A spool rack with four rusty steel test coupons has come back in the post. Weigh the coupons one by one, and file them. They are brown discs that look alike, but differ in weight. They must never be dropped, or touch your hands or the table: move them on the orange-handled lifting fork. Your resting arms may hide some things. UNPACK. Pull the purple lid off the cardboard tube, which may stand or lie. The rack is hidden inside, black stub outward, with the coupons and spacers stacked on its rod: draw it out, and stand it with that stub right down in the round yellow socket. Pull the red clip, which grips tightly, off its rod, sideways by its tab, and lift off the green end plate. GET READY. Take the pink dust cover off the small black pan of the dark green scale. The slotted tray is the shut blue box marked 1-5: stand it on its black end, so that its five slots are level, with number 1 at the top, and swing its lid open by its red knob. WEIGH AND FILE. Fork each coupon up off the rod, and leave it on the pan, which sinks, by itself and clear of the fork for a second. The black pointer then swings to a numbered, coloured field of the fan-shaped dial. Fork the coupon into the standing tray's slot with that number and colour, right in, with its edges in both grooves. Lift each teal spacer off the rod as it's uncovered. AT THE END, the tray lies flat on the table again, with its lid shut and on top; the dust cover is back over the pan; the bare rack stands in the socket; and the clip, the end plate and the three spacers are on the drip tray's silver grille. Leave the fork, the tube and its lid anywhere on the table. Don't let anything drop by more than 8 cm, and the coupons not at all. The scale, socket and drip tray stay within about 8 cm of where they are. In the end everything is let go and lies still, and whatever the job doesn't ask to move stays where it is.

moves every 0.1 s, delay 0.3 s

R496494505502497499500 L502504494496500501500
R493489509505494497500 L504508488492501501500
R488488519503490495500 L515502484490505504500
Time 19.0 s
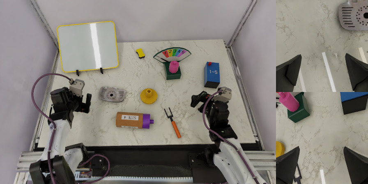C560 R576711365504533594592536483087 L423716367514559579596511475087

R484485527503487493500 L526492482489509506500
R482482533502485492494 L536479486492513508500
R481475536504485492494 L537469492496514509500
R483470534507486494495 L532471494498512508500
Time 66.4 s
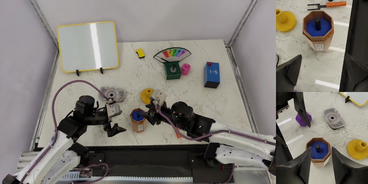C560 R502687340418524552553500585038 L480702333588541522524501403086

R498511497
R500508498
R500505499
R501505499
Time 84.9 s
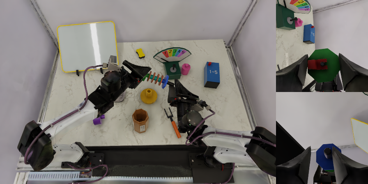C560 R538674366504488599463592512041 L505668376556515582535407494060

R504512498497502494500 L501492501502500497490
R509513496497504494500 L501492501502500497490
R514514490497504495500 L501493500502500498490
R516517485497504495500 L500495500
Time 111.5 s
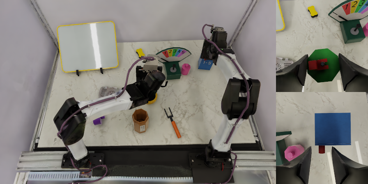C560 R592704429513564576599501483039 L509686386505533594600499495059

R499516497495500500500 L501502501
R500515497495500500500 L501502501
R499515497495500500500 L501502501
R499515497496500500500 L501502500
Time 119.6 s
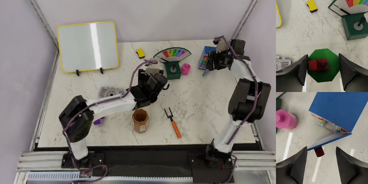C560 R598713418481570569597502525055 L511695387504535594600502495059

R509487498505536498500 L499506499
R511487497505536498500
R513488496505536498500
R514488494505536497500
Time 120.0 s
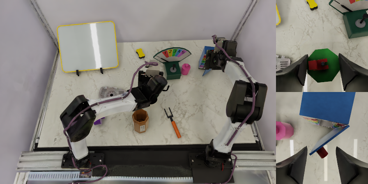C560 R597713418503571570600501495055 L511698387503536593600503495059

R515488493505536497500
R514489492504536497500
R511487498505531497500
R508485504506527497500
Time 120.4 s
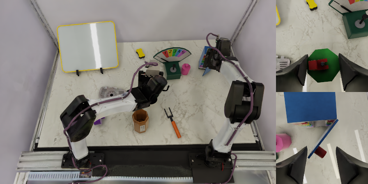C560 R599713417522571567595500468055 L511698387504536593600503495059

R509487506506511496500
R511491503504497496500
R517495495503486496500
R521496490502479496500
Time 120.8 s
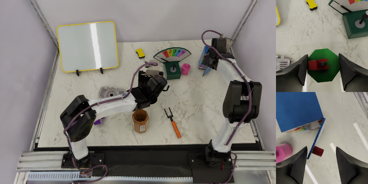C560 R600710418536569563586502449055 L511698387504536593600503495059

R527495485503476496500
R525487488505473496500
R521483495506475495500
R517484499506480495500
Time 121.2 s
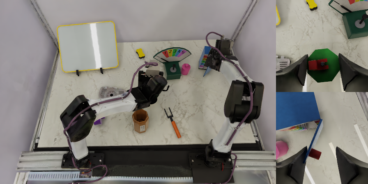C560 R605714415525572565593501463055 L511698387504536593600503495059

R513487501506485495500
R511487501505489496500
R509487502505493496500
R511487503505496496500
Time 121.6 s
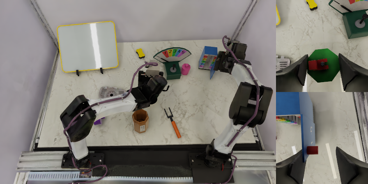C560 R611713413512571569598502480055 L511698387503536593600503495059

R511488504505499496500
R513487504505500496500
R515487505505501496500
R515487505505502496500
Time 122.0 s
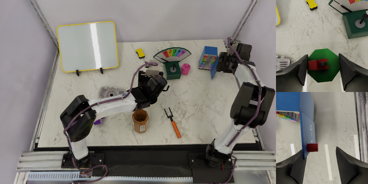C560 R613713413506571571599503489055 L511698387503536593600503495059

R513488506504502496500
R509490505504502496500
R507491505503502496500
R506493504503502496500
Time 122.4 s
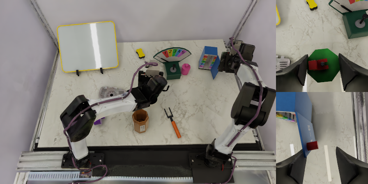C560 R615712412506570571599503490056 L511698387503536593600503495059

R506493504503502496500
R506494504503502497500
R506494504503502497500
R506494504503502497500
R505495503502502497500
R504496502
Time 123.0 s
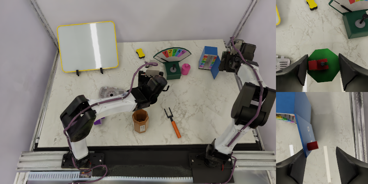C560 R615711413506569572599502490056 L511698387503536593600503495059

R502497500
R500498500
R499498500
R499498500
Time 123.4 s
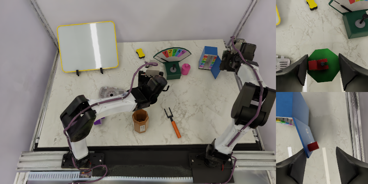C560 R617710414509567573599500488056 L511698387503536593600503495059

hold
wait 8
R498498495499500501500 L500500500500500500518
R497498491497500501500 L500500500500500500518
R496490486497500501500 L500500500500500499517
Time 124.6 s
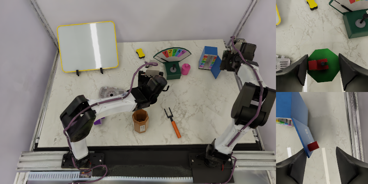C560 R617710414509567573599499488056 L510698387503536593600504495059

R494483483
R494472484502499500500
R492465487506499499500 L502499501
R483478481506497499500 L499499498499500501500
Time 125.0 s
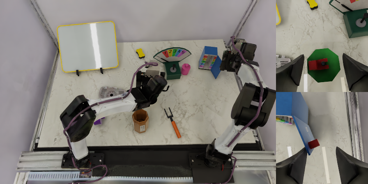C560 R617709412509568572599500488056 L510698387503536593600504495076

R473496474503495501500 L496499496498500503500
R474514474499496502500 L496499495498500504500
R468524474498494503500 L502487494498507503500
R464525476499493503500 L510476492498513502500
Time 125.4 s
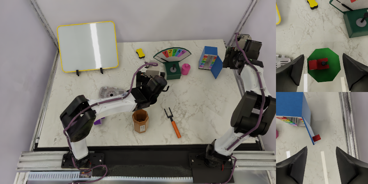C560 R615696407511561578599497488056 L510699387503537593600505495076

R466523477500494503500 L514472491498516501500
R464518476501494503500 L511471491498519502500
R464515477503494502500 L508474492497521503500
R465519476502495503500 L506478494496521504500
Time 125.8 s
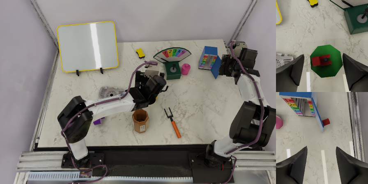C560 R607702398508563577600498492056 L509696384508539592599506489076

R464521472501495503495 L503480494496521505493
R465521472501497504495 L501482495496521505493
R464523470500497504500 L501482494496521505495
R464524468500497504500 L502479493496522505493
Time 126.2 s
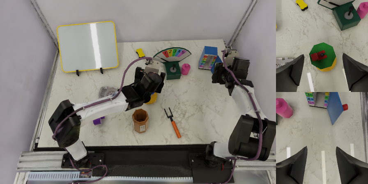C560 R599703392504561579600497497055 L511690381521542588596506474075

R466525468500498503500 L502477493497522504494
R467527467499499503500 L503475494497523503495
R477523477499500503500 L504480496498518502500
R478523477498501503494 L504480495498518502494
